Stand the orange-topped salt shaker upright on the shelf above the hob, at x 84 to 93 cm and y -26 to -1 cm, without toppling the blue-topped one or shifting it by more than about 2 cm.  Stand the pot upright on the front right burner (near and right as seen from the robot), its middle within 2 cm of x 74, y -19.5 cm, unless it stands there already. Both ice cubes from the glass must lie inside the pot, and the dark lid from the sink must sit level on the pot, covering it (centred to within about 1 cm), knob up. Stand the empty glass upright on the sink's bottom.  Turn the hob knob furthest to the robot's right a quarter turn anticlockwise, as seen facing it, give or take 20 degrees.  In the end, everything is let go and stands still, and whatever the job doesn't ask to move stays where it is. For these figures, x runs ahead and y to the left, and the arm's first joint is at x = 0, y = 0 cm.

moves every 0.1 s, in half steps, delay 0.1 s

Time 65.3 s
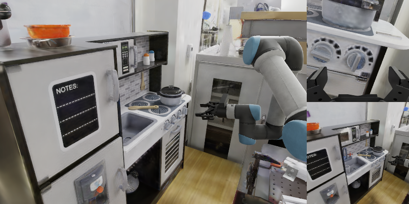C522 R563617503417522551546477586085

R512482490495500493500
R507488495
R502492498
R502494500
R500494502
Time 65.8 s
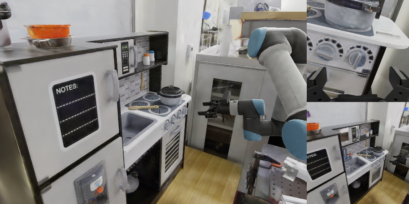C522 R565615502418526550546478586085

R500496502
hold
hold
hold
hold
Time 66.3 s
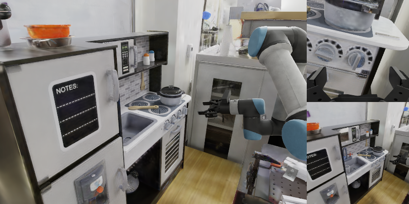C522 R565614502418526551546478586085

hold
hold
hold
hold
hold
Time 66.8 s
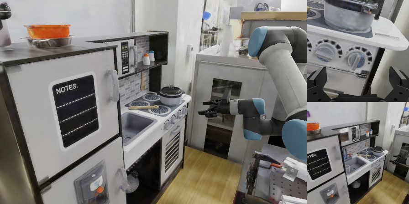C522 R565614502418526551546478586085

hold
hold
hold
hold
hold
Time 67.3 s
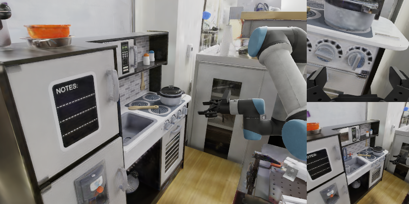C522 R565614502418526551546478586085

done
